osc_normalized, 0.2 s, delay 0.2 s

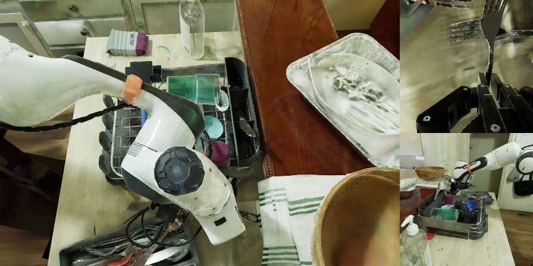R 852 -54 52, 28 13 -95, 13 98 17, 11. Camera 816 -223 752, -10 45 -89, 97 22 0

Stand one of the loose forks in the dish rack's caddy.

[-0.121, -0.049, 0.178, -0.001, 0.038, 0.092, 0.99]
